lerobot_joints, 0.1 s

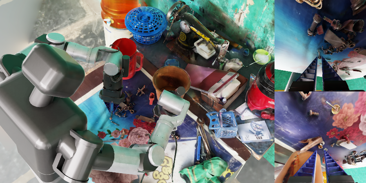R joints -50 -29 25 -66 -55 74 52, 497 -123 28, 18 30 -94, -87 50 0, 24. L joints -65 34 -63 -77 86 81 3, 324 45 30, -25 -18 -95, 57 -82 1, 15. Camera -202 -676 1540, 38 40 -83, 72 -69 0
{"right_j1.pos": -49.8, "right_j2.pos": -29.2, "right_j3.pos": 24.9, "right_j4.pos": -66.5, "right_j5.pos": -55.4, "right_j6.pos": 73.5, "right_j7.pos": 51.8, "right_grip.pos": 23, "left_j1.pos": -65.4, "left_j2.pos": 34.3, "left_j3.pos": -63.0, "left_j4.pos": -76.5, "left_j5.pos": 85.6, "left_j6.pos": 81.3, "left_j7.pos": 3.0, "left_grip.pos": 14}

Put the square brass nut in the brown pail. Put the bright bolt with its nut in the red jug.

{"right_j1.pos": -50.2, "right_j2.pos": -28.1, "right_j3.pos": 25.4, "right_j4.pos": -63.6, "right_j5.pos": -55.1, "right_j6.pos": 72.0, "right_j7.pos": 50.4, "right_grip.pos": 22, "left_j1.pos": -64.4, "left_j2.pos": 33.5, "left_j3.pos": -63.8, "left_j4.pos": -75.2, "left_j5.pos": 84.8, "left_j6.pos": 80.3, "left_j7.pos": 3.6, "left_grip.pos": 14}
